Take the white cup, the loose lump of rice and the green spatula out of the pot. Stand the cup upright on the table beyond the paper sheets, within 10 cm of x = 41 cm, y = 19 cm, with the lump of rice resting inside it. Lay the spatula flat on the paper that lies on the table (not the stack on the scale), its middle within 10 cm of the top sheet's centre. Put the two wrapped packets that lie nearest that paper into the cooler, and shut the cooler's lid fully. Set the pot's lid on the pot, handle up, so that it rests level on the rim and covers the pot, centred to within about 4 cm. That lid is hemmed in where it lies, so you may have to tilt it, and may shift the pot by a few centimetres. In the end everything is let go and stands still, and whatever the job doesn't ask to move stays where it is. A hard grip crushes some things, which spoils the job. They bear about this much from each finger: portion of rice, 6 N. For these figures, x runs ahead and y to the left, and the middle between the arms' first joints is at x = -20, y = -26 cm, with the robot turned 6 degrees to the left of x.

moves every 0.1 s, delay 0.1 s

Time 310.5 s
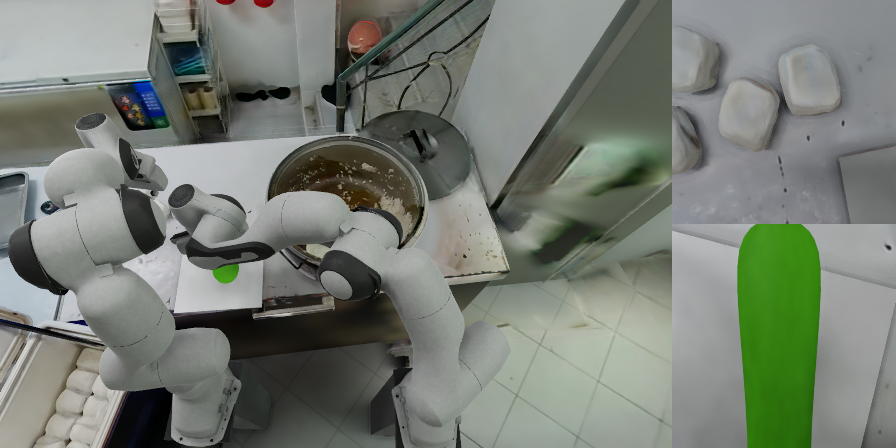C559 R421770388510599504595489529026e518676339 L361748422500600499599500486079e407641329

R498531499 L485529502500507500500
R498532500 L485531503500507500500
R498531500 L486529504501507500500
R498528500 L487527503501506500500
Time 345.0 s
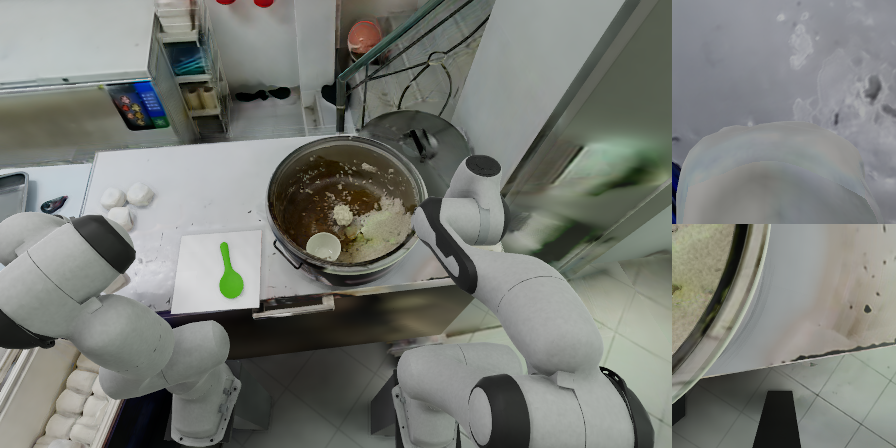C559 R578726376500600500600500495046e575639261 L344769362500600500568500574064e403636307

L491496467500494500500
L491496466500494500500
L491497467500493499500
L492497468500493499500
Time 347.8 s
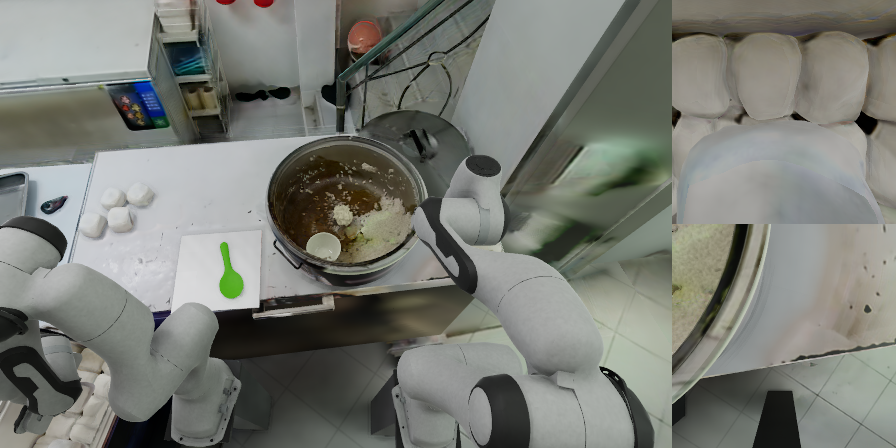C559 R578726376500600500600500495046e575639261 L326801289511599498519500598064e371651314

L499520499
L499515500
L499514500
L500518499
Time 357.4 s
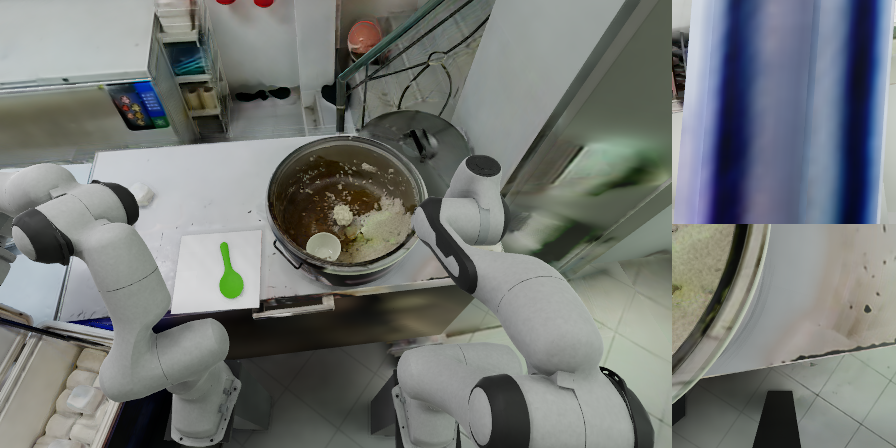C559 R578726376500600500600500495046e575639261 L279729329490500400599486490061e381668352

L526498494502500515500
L522498495501499509500
L525499495502500509500
L526500495503500515500
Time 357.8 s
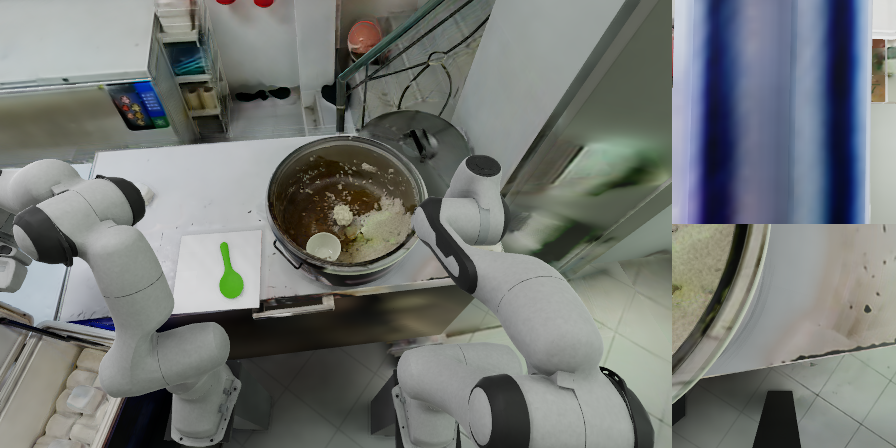C559 R578726376500600500600500495046e575639261 L289728328490501400600502490061e388660349

L524501495502500509500
L524502496502500509500
L525503495503499515500
L522503495502499509500
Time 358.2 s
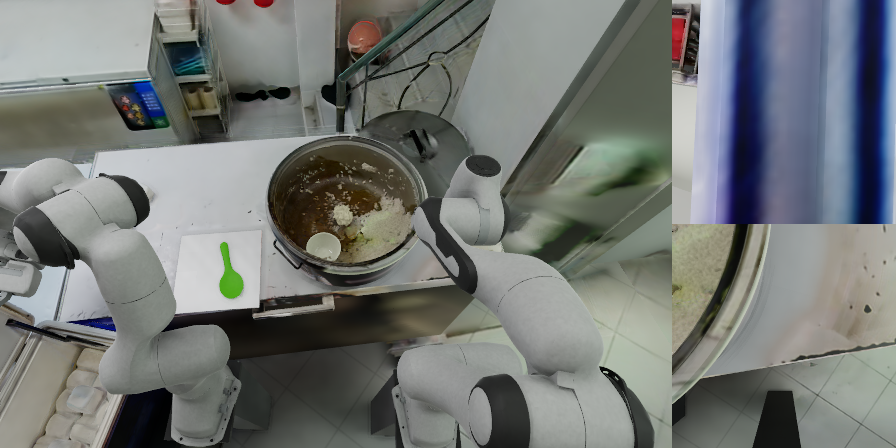C559 R578726376500600500600500495046e575639261 L298728326490503401597521491061e393655345

L524504496502500509500
L525507495503499515500
L522507496502500510500
L522507497502500510500
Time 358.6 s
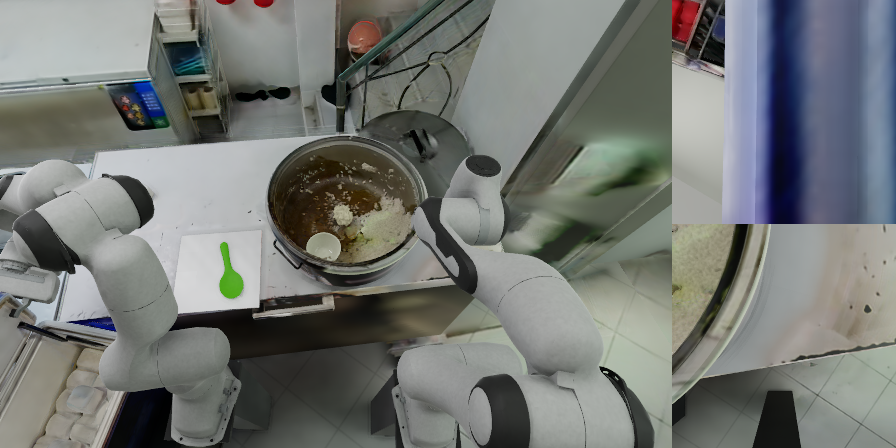C559 R578726376500600500600500495046e575639261 L311731323490505401592538492061e397650341

L522508496503500515500
L520508497503500509500
L519509498504498508500
L518509498506493512500
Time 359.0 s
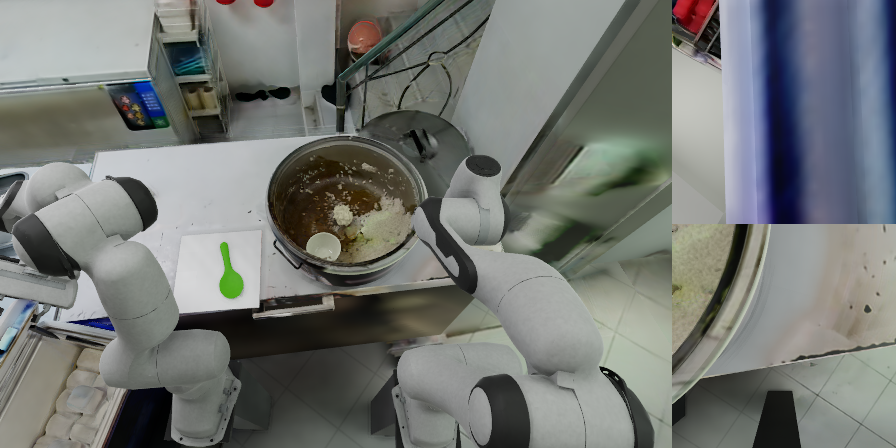C559 R578726376500600500600500495046e575639261 L318734322489506401586551494061e400648338

L525516497508493514500
L526518498508494514500
L523518499508495513500
L521517499508494513500
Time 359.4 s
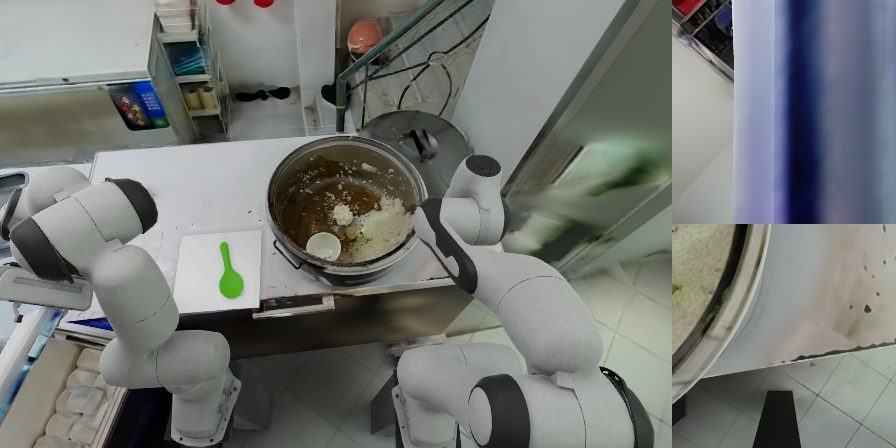C559 R578726376500600500600500495046e575639261 L328741320497515401574567508061e401646336

L519519499509495514517
L518519499509495514517
L517520498510496514510
L515519498510496513500
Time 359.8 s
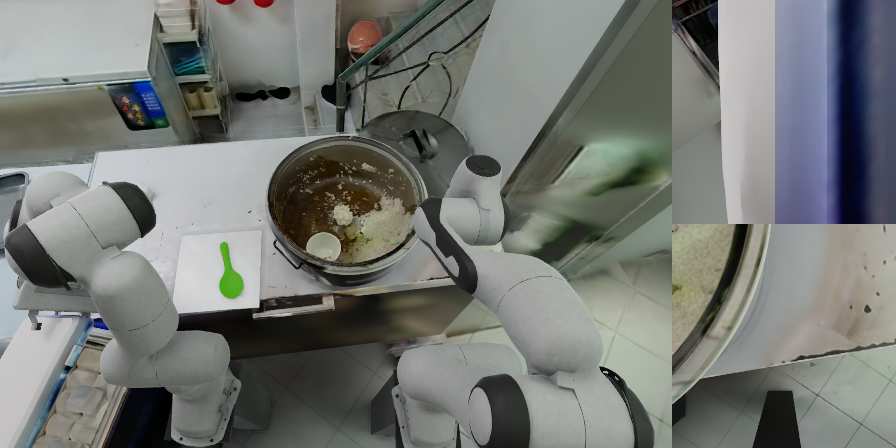C559 R578726376500600500600500495046e575639261 L336750319500527404557579522080e402644332

L514520498510497513500
L513521497509496513500
L513525498510497514500
L512527499510497514500
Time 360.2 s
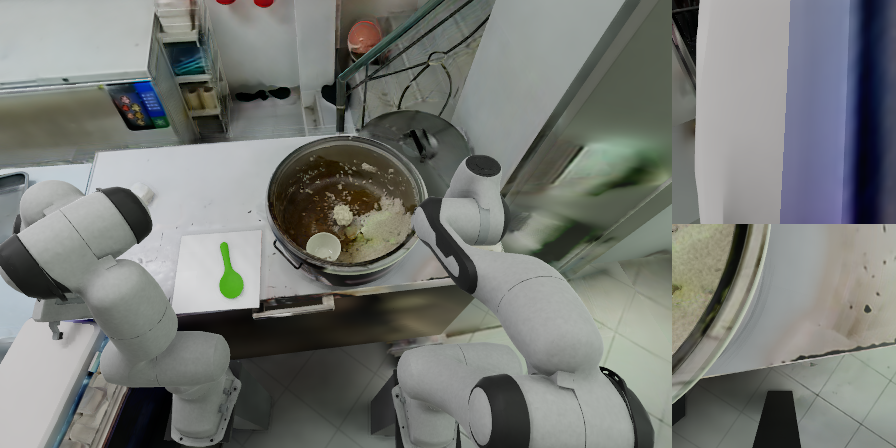C559 R578726376500600500600500495046e575639261 L343761317498542409536585539077e403641327

L509528500509499514500
L508528501508499514500
L505516510504500508500
L502503518
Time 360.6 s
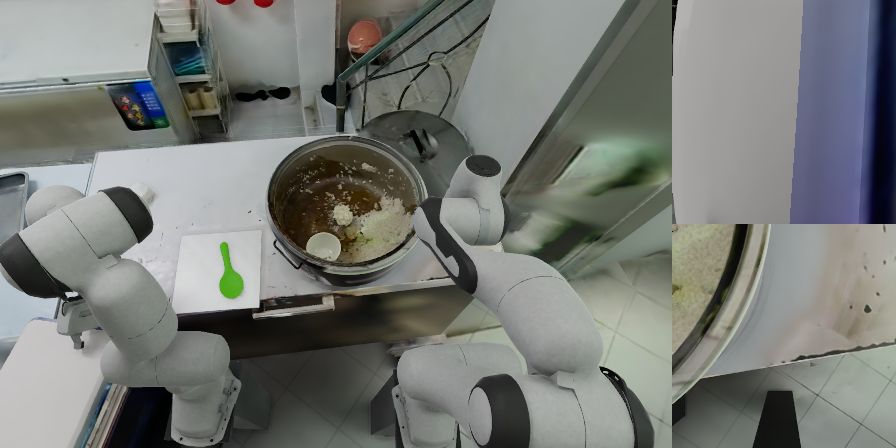C559 R578726376500600500600500495046e575639261 L347771317492551414522585548077e403642328

L501496525
L501498522
L500500500
L500500500500500500500
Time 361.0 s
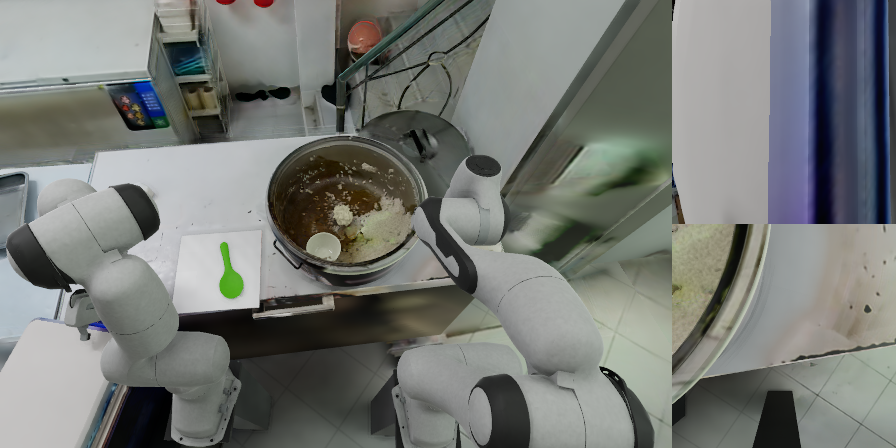C559 R578726376500600500600500495046e575639261 L348772323491551414521585548078e404643331

L500500496
L498500491
L498499492e498498494
L498499497
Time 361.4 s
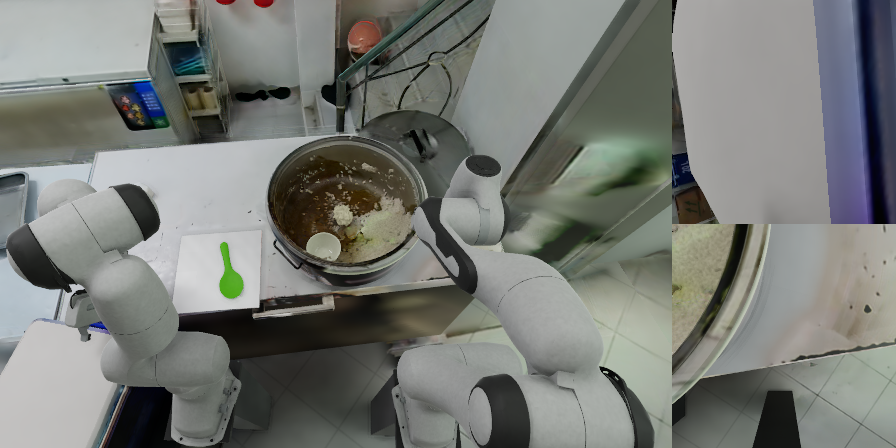C559 R578726376500600500600500495046e575639261 L348772322491552415522584549078e404643331

L498499497
L498499497
L508486511501502499460
L517473524504504498460
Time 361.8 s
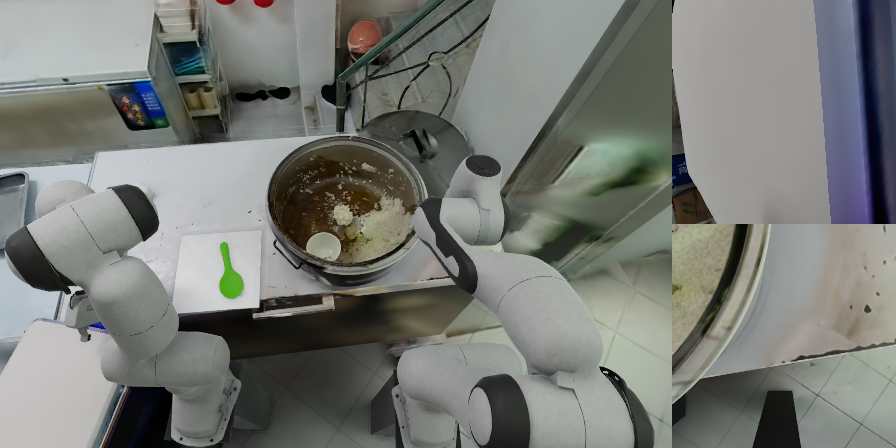C559 R578726376500600500600500495046e575639261 L348772322491552415522584549070e404642328

L525464535507505498468
L524465532506505498490
L524471530505505497509
L528472532505505497500
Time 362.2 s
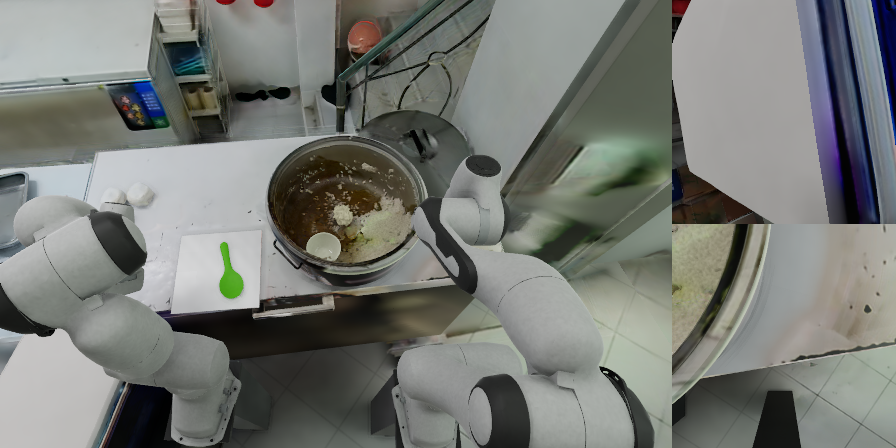C559 R578726376500600500600500495046e575639261 L358759335486560421529579555029e406636310

L527475527505504498500
L525480521505504498500
L523485517504503498500
L526487517504503498500
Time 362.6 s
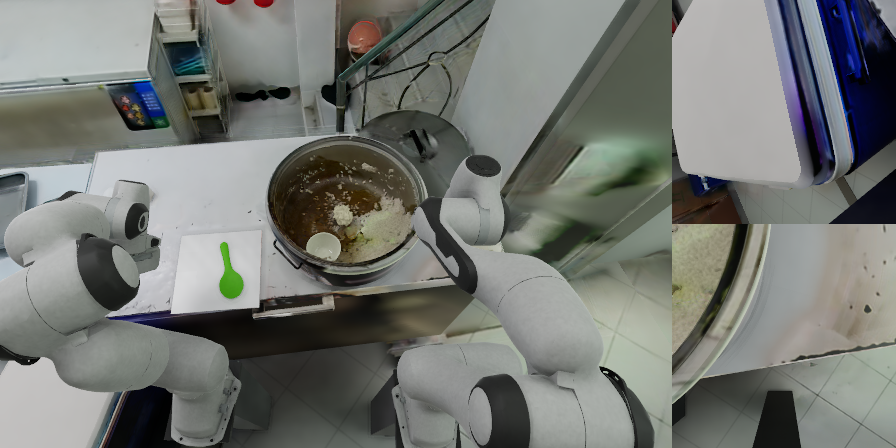C559 R578726376500600500600500495046e575639261 L369750346483566427536573558029e406635300

L528487518504503498500
L528488517504503498500
L528489514504503498500
L531491514504503498500
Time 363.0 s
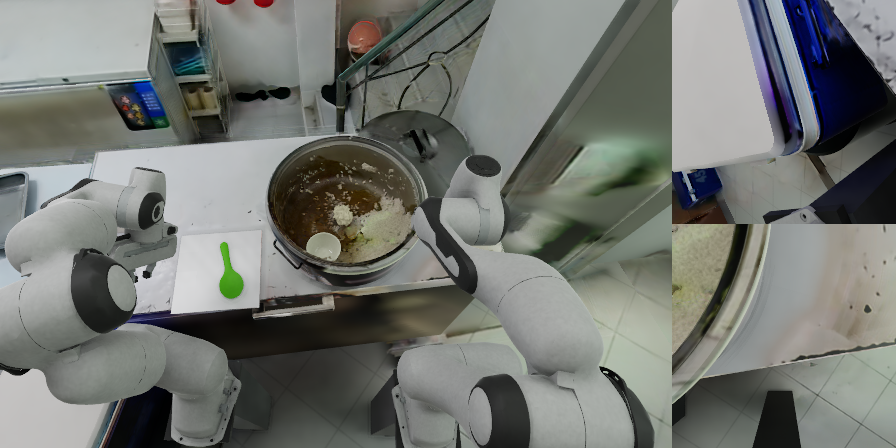C559 R578726376500600500600500495046e575639261 L380745353481571432541568560029e406635295

L531493512504503499500
L532495511504503499500
L533496510504503498500
L533497510504503498500
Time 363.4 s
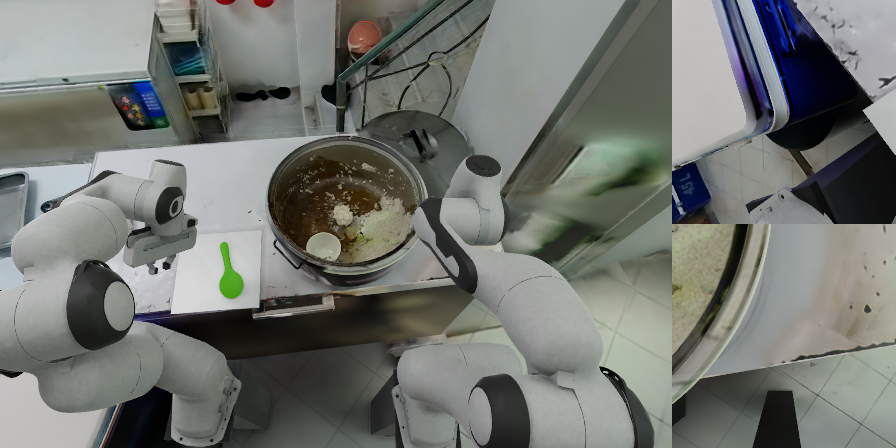C559 R578726376500600500600500495046e575639261 L393743358480575437546564562029e406635293

L532497510504503498500
L533498510504503498500
L533497509504503498500
L533498509504503498500
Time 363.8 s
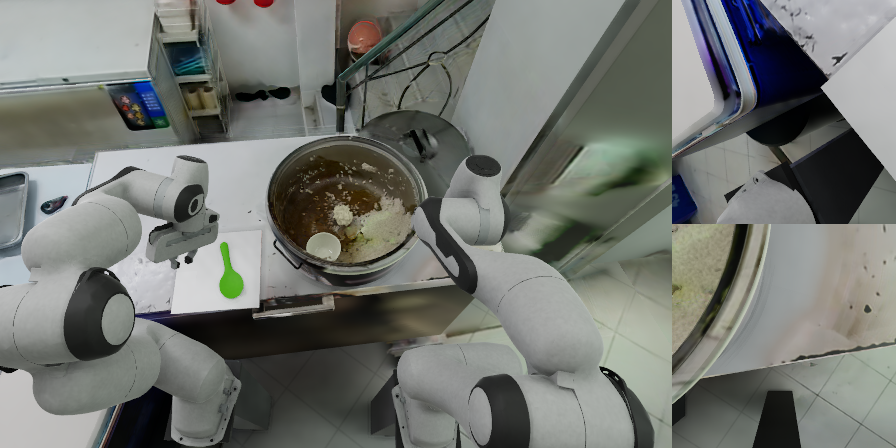C559 R578726376500600500600500495046e575639261 L407742362479579443551559563029e407635292

L533498510504503498500
L532497510504503498500
L533497510504503499500
L534498511504503498500
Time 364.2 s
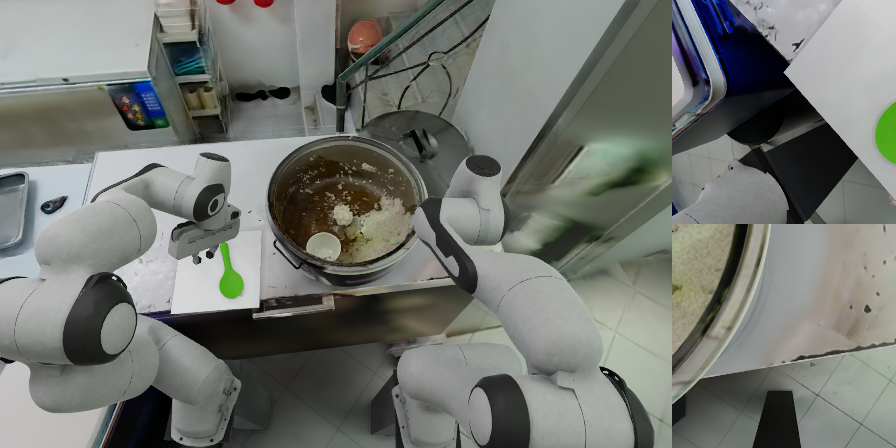C559 R578726376500600500600500495046e575639261 L420741365478583449556554563029e408635293

L533499510504503498500
L533498510504502498500
L534498510504503498500
L534498510503503499500e514499508
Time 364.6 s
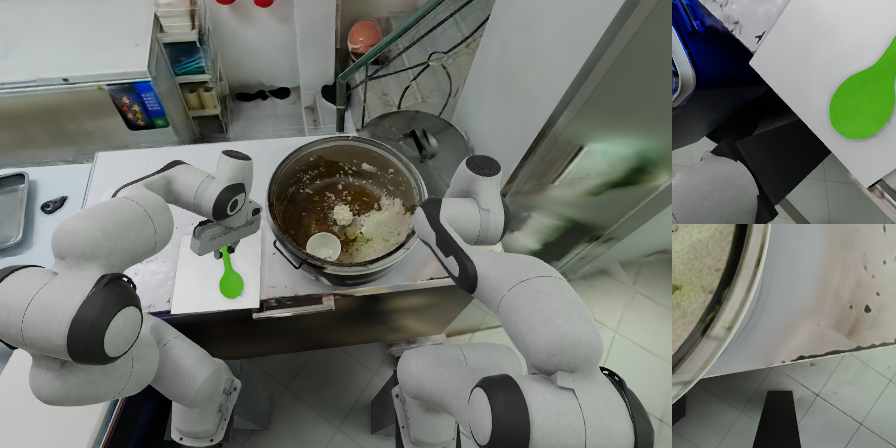C559 R578726376500600500600500495046e575639261 L434741369478587456560548564029e410634295

L534498510503503499500
L533498511504503498500
L532497511504503498500
L533498510503503498500
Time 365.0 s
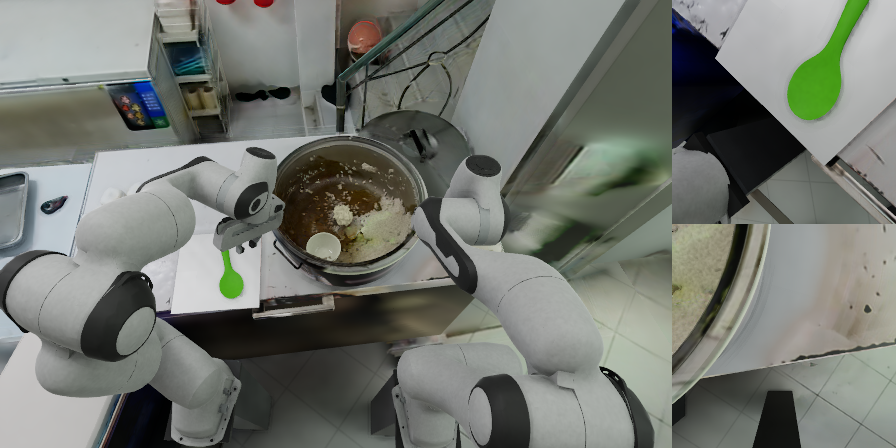C559 R578726376500600500600500495046e575639261 L449740373478590463565542563029e416634299

L535499511503503498500
L533498510504503498500
L533497509504503498500
L534497510504503498500
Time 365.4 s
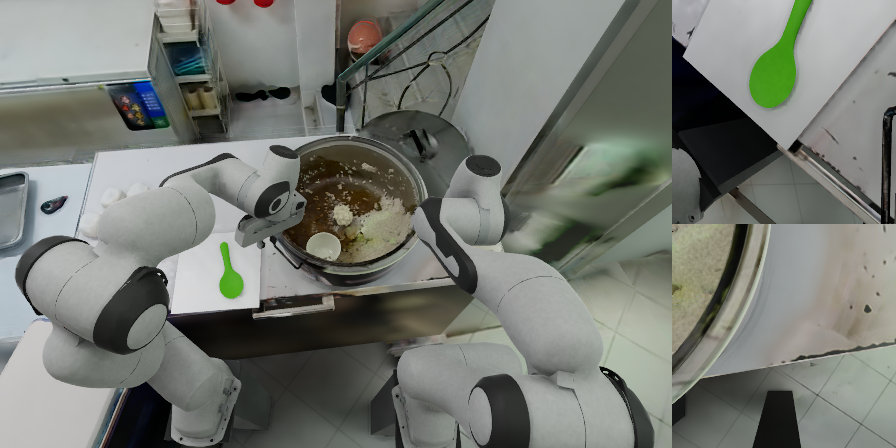C559 R578726376500600500600500495046e575639261 L461740377478592468569538562029e419634303

L534499511503503498500
L534499511503503498500
L534498510504503498500
L534497510504503498500
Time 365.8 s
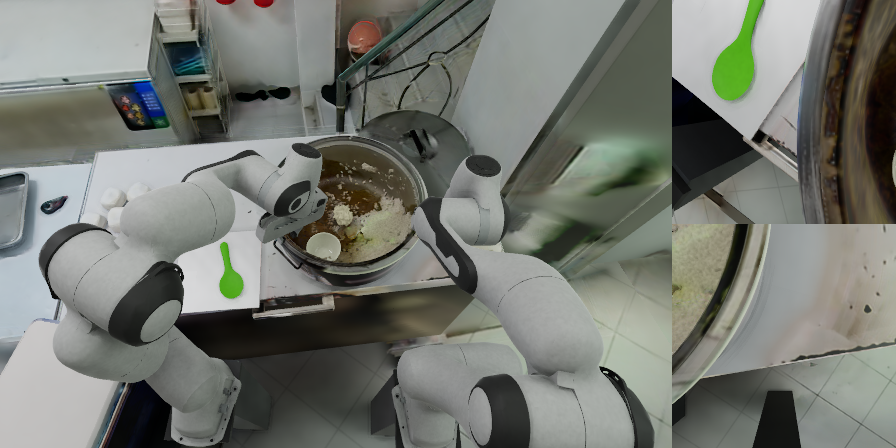C559 R578726376500600500600500495046e575639261 L477739381480595475574532560029e425635307

L534498509504503499500
L534499511504503498500
L533499511504503498500
L533502510503503499500
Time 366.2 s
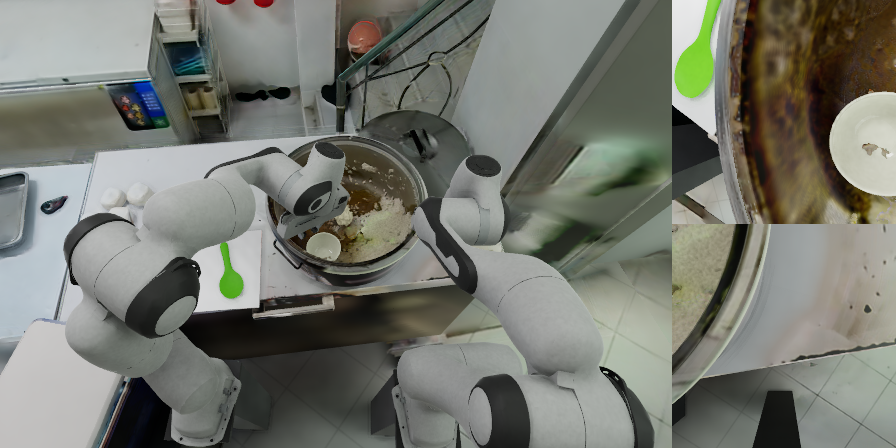C559 R578726376500600500600500495046e575639261 L489739384481596481577527558029e430636311

L533506510503503499500
L533508510503502499500
L529513509503502499500
L526517509
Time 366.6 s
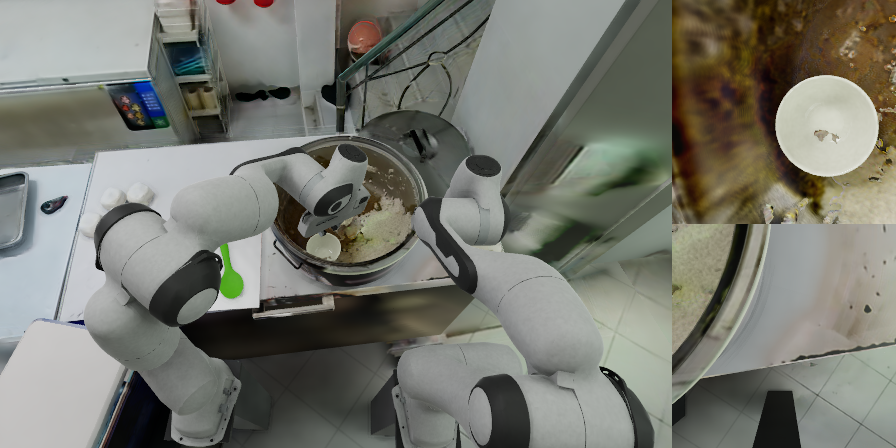C559 R578726376500600500600500495046e575639261 L504742388482597487580522556029e438639317

L524520509502501499500
L516512506
L510509504
L507510503
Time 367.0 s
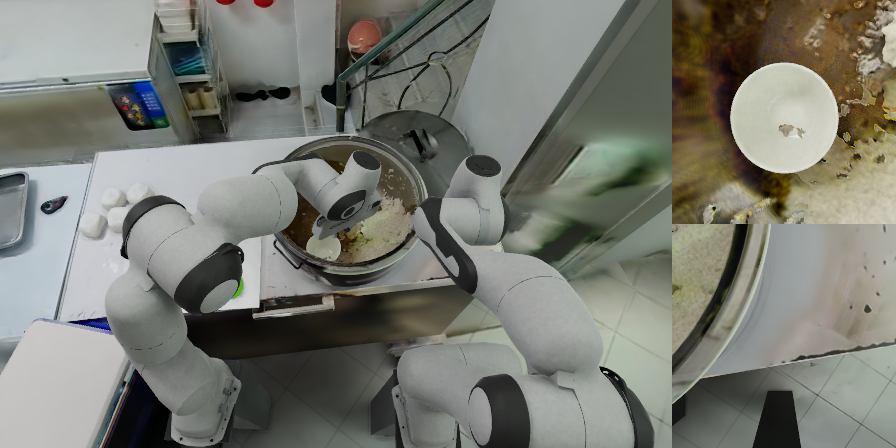C559 R578726376500600500600500495046e575639261 L510749390483598488580521556029e444642322

L508514503
L508513503
L506507503
L505505503
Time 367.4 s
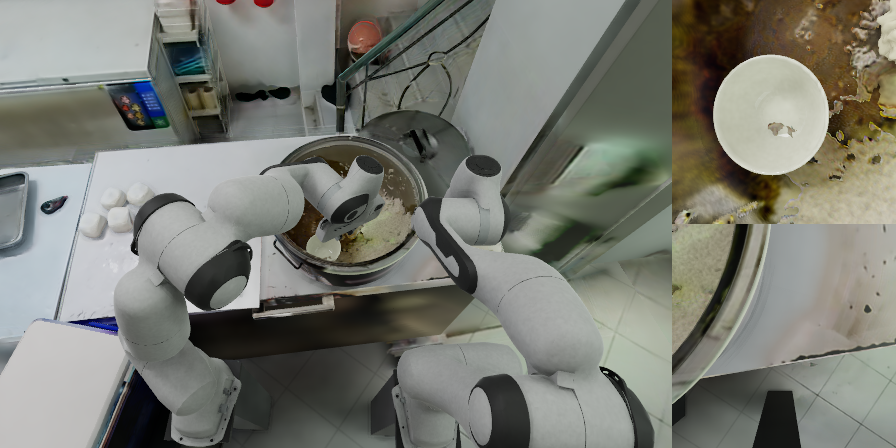C559 R578726376500600500600500495046e575639261 L513754391483598488580521556029e446644324

L505506502
L505506502
L505505502
L504504502
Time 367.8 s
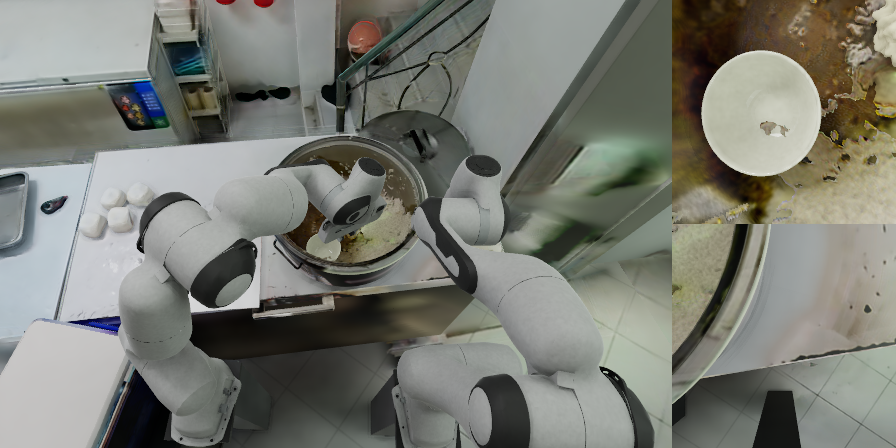C559 R578726376500600500600500495046e575639261 L514756391483598488580521556029e448645326

L503502501
L502500501
L502499501
hold
hold
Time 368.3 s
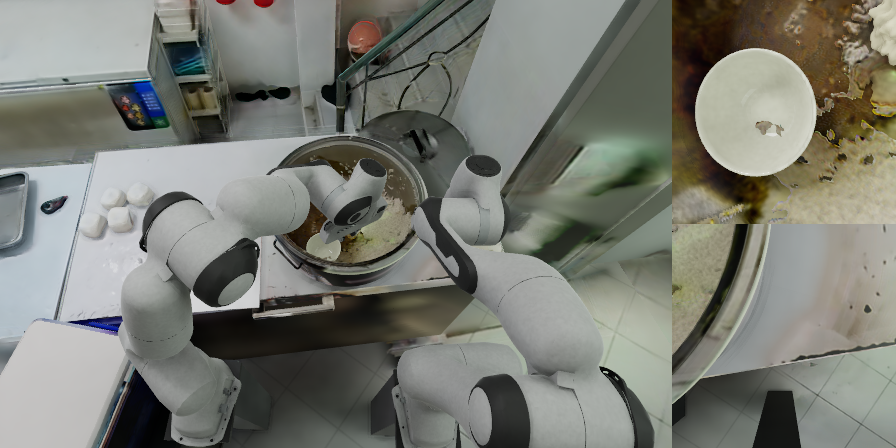C559 R578726376500600500600500495046e575639261 L515757392483598489580521556029e449646327

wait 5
L496512508
L492524517500498500500
L490532522
L492530519500498499500
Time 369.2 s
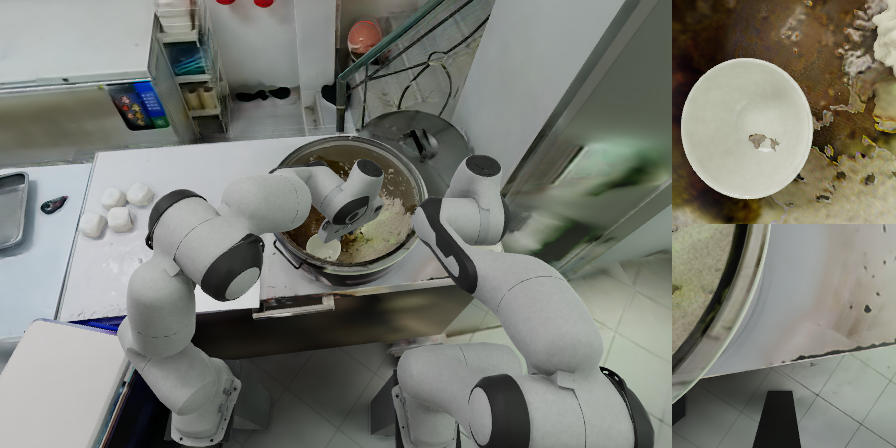C559 R578726376500600500600500495046e575639261 L513764396483598488579521557029e450649330

L494526515500498499500
L494525514500498499500
L495517510
L498513504
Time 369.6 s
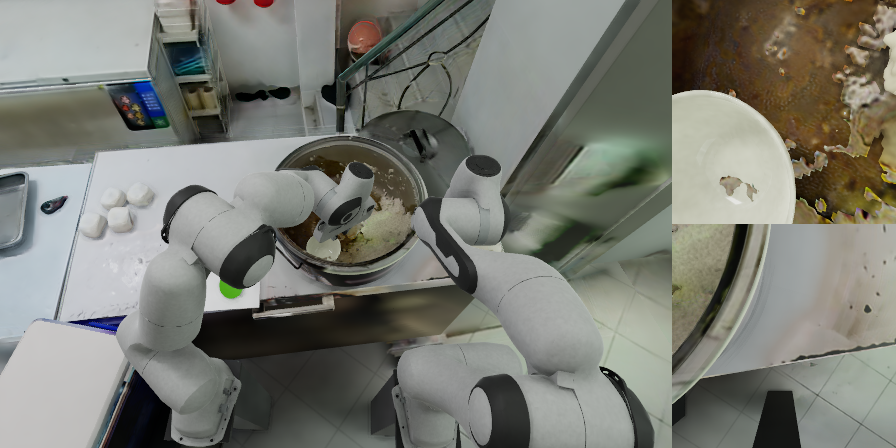C559 R578726376500600500600500495046e575639261 L509775402483598488578521559029e454654336

L499512500500499500500
L497516500
L497515500
L498509500
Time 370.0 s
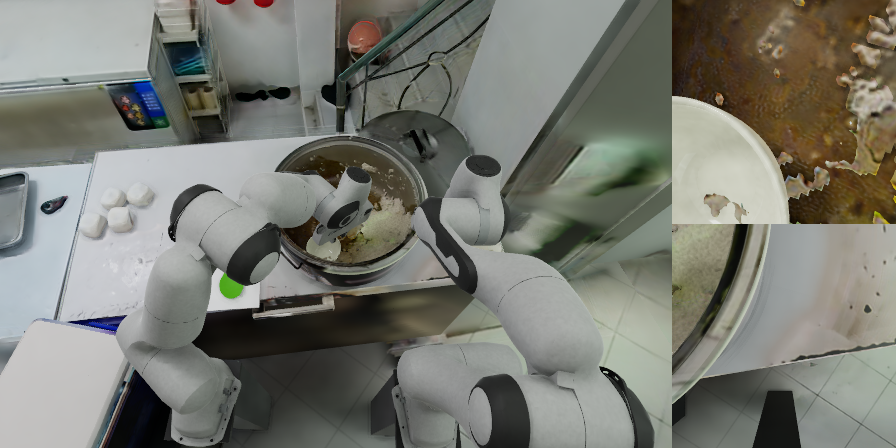C559 R578726376500600500600500495046e575639261 L508781403483598487577521560029e455657339

L499506500
L499507501
L498507501
L498507501
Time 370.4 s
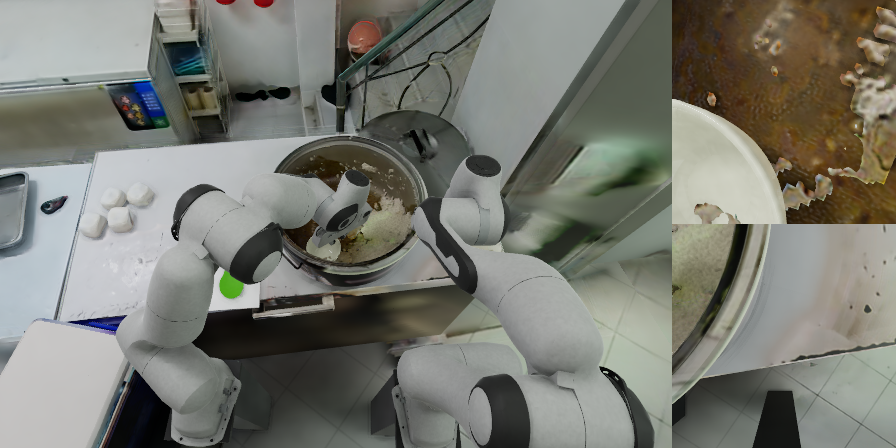C559 R578726376500600500600500495046e575639261 L508784403483598487577521560029e456658340

L498506500
L499504500
hold
L500499501500500500494
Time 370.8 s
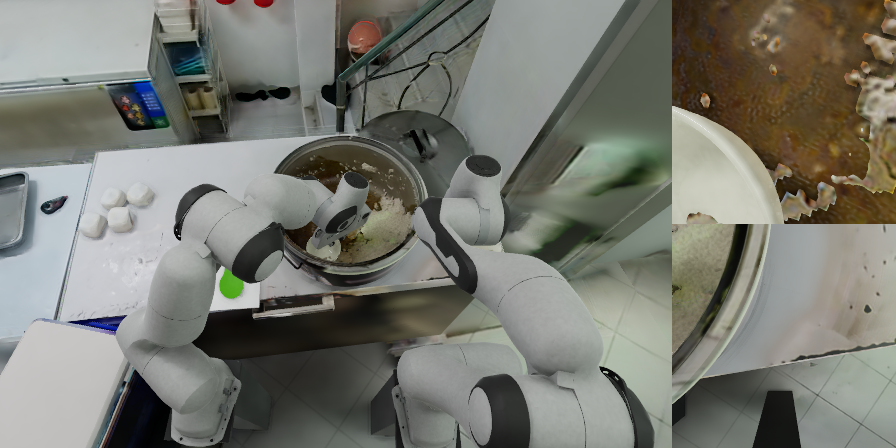C559 R578726376500600500600500495046e575639261 L507786403483598487577521560029e457659341

L500499501500500500494
L500500500500500500489
L500500500500500500491
L500500500500500500490
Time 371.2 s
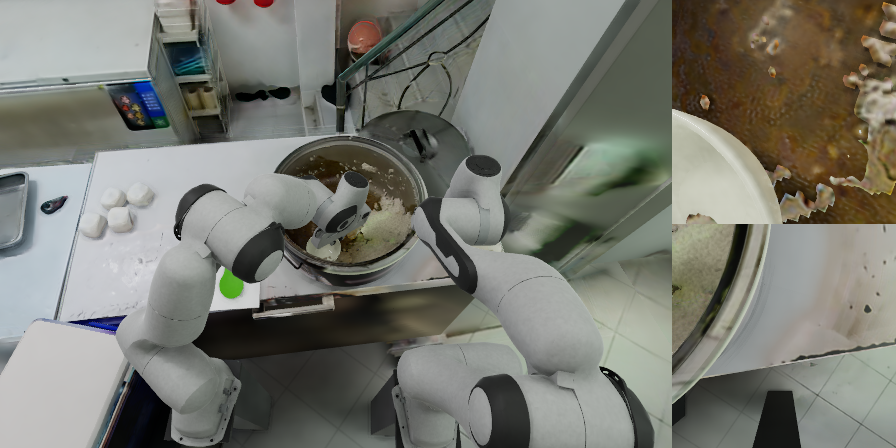C559 R578726376500600500600500495046e575639261 L507786403483598487577521560012e457659341

L500500500500500499496
hold
hold
hold
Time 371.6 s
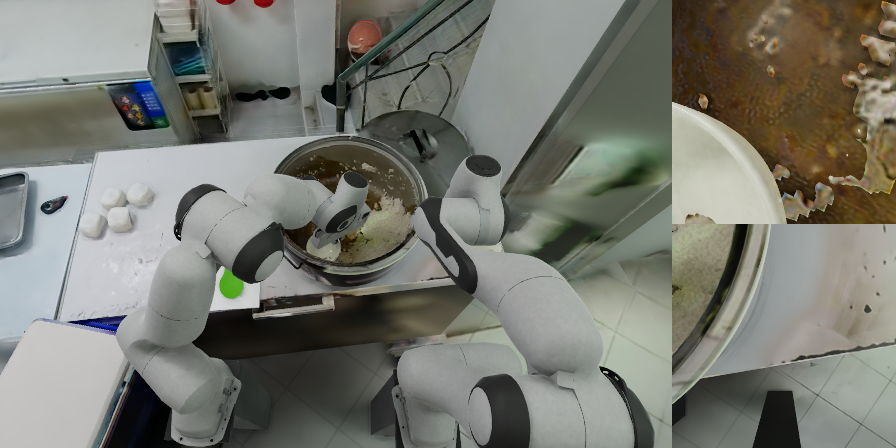C559 R578726376500600500600500495046e575639261 L508786403484598487577520560003e456658340

hold
L500500500500500500504
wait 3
L500476501
L499453502
L496438510
L494445517
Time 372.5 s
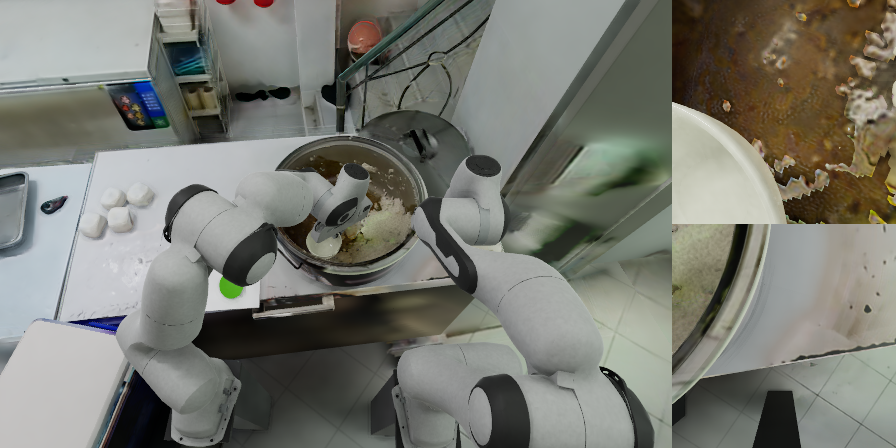C559 R578726376500600500600500495046e575639261 L507773404484598488577520560003e453654337

L491460530
L491463537
L490462541
L490463541
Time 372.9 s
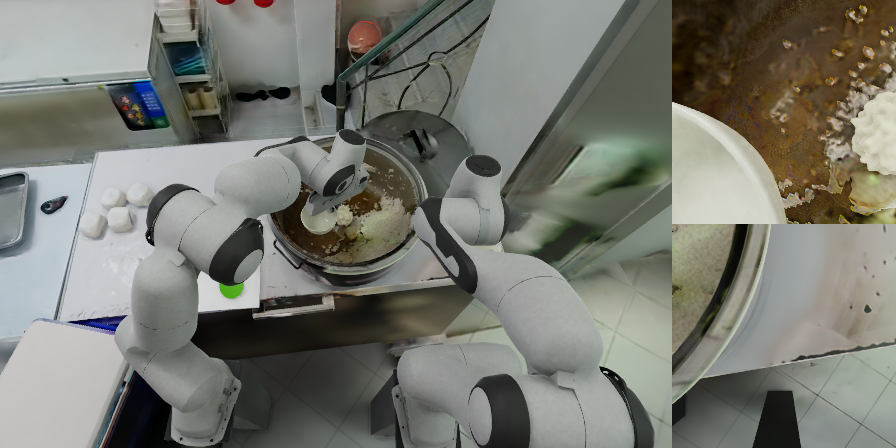C559 R578726376500600500600500495046e575639261 L503755417485598488577520560003e448651336

L490466540
L488466540
L485473534499499501500
L483480527
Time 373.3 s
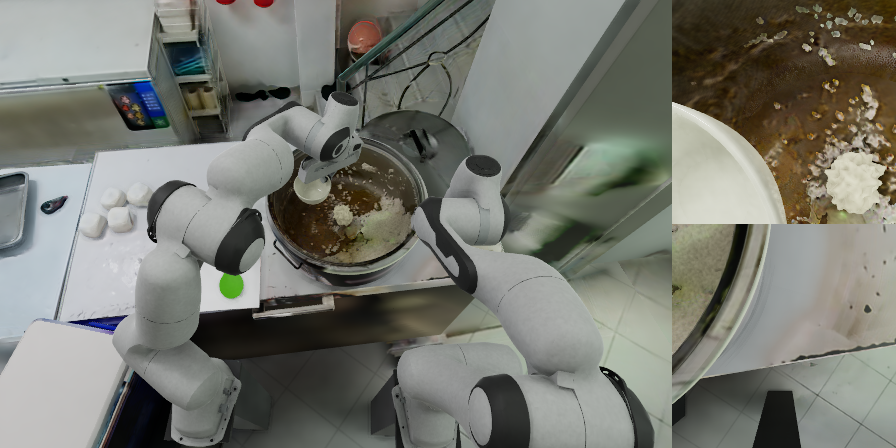C559 R578726376500600500600500495046e575639261 L498740433484598488577520560003e447654341

L484486522
L479488520500498500500
L473490518
L472493516500498500500
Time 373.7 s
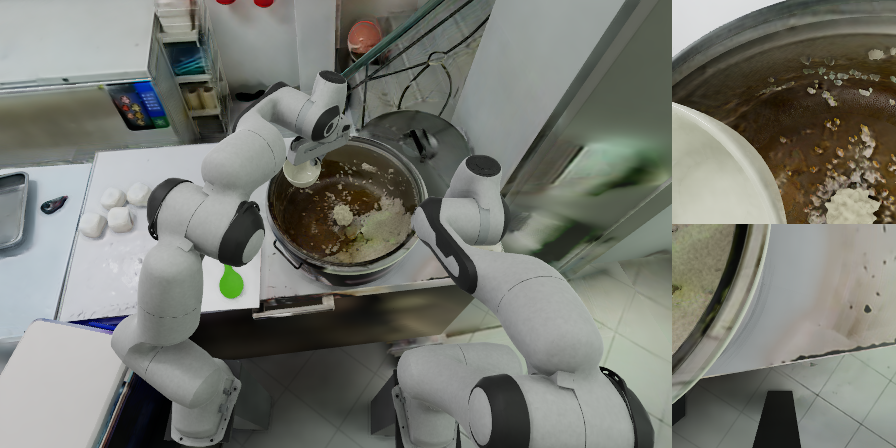C559 R578726376500600500600500495046e575639261 L489734443484598487576521562003e446656345

L472496514500497500500
L471497512499497500500
L470499511
L470499511500498500500
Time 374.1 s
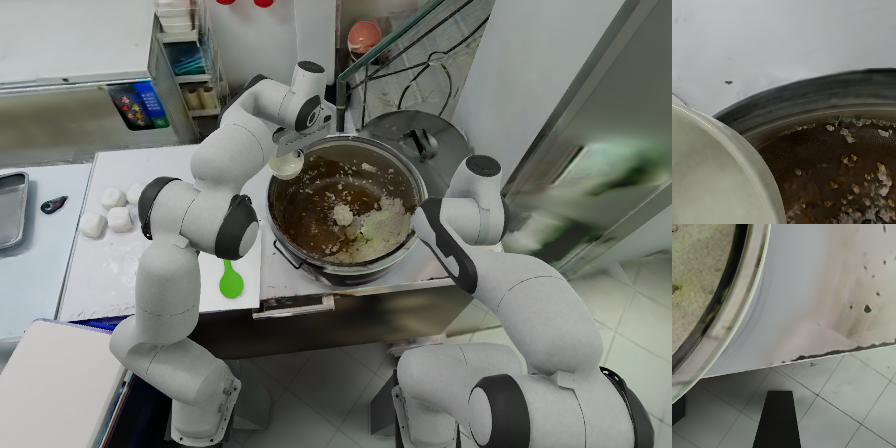C559 R578726376500600500600500495046e575639261 L476733448484598486573521565003e442656346

L471500511500497500500
L470500510500497500500
L468500511500497500500
L469499512500497500500
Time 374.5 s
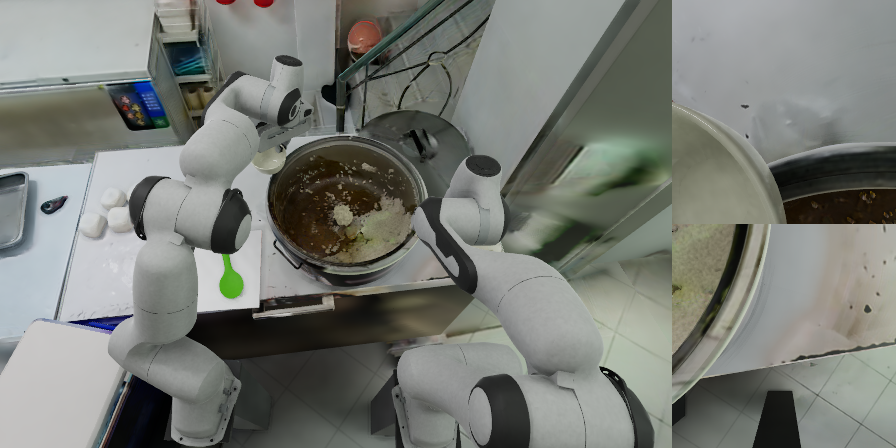C559 R578726376500600500600500495046e575639261 L463733453485598485570521568003e438656348

L471500511
L470500512500498500500
L470500512500497500500
L471499512500497500500
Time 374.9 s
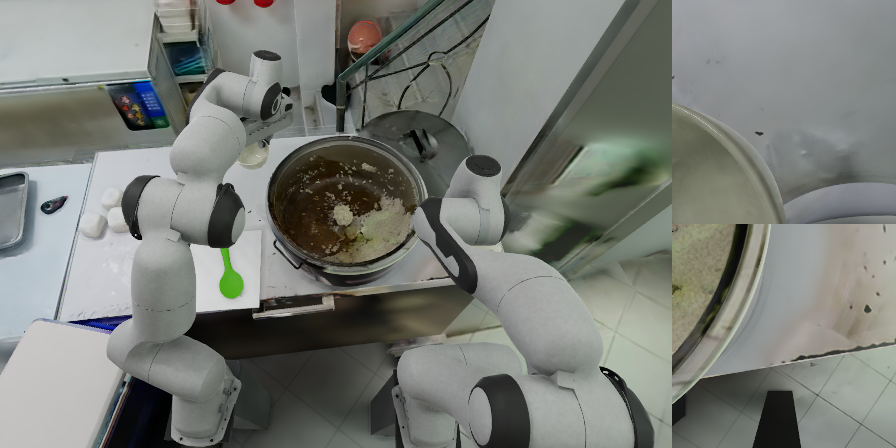C559 R578726376500600500600500495046e575639261 L450733458485598485567521571003e435657350

L470503511500497500500
L470506511
L471507512500498500500
L473511512500497500500
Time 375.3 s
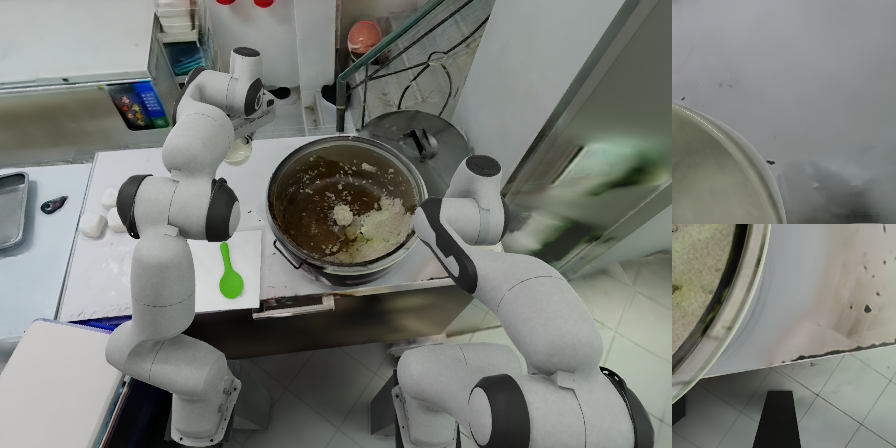C559 R578726376500600500600500495046e575639261 L437735462486598485565521573003e432659353

L474515511
L476517510500498499500
L479522509
L482525508500499500500
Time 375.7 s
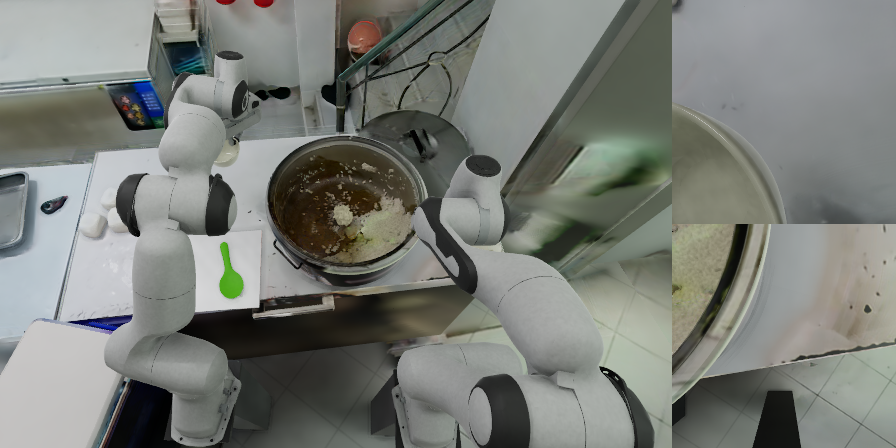C559 R578726376500600500600500495046e575639261 L424743467488598484562520576003e429663358

L485528507500499501500
L490530505
L492530504500499500500
L494531503
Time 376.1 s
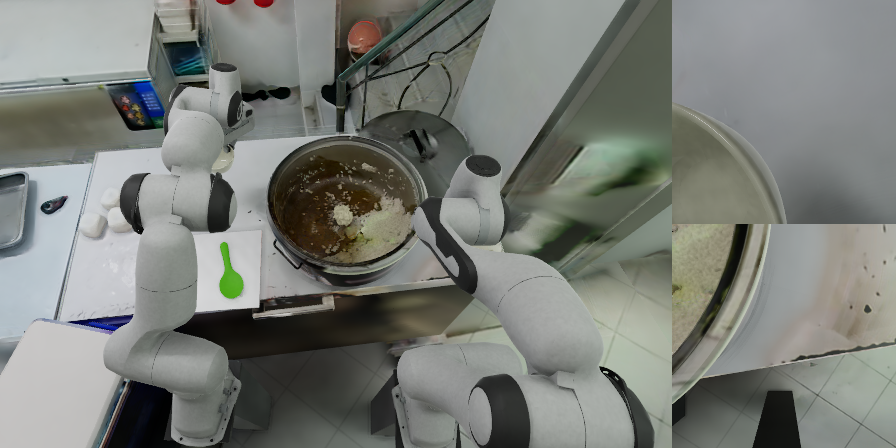C559 R578726376500600500600500495046e575639261 L419754468487598483561521577003e427668362

L497532503
L499532502
L501532501
L500533501
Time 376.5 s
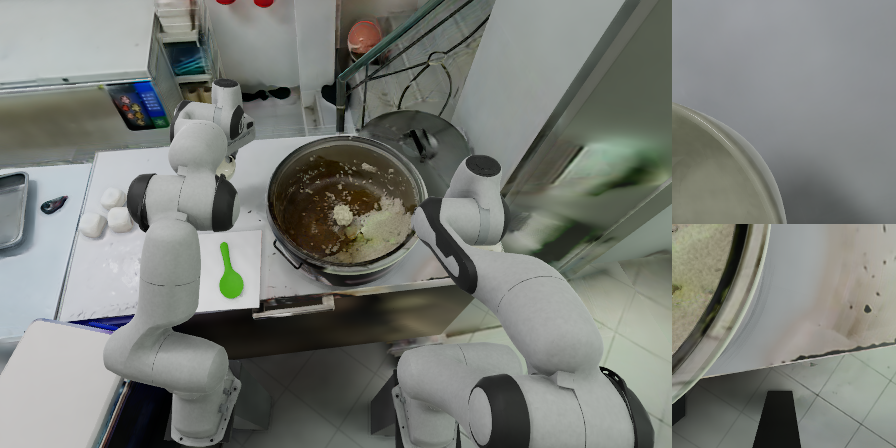C559 R578726376500600500600500495046e575639261 L418768469487598483560521577003e428673366

L500532501
L501529501
L501518501
L501513501
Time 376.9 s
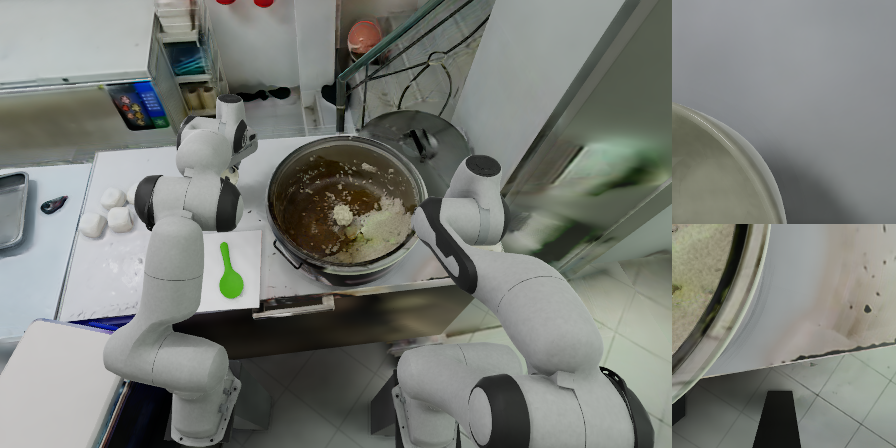C559 R578726376500600500600500495046e575639261 L418781469487598483560521577003e428679369

L500512501
L501516501
L501514502
L501508502
